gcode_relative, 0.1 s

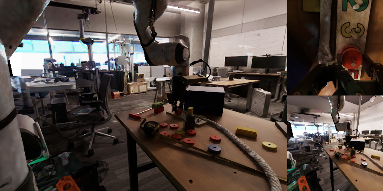R 661 130 38, 0 0 -100, -99 15 0, 35. Camera 65 -296 269, 64 74 -22, 76 -65 -2

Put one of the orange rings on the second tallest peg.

G91 G1 X0.1 Y0.2 Z0.4 A0.0 B0.0 C0.0 S0.0
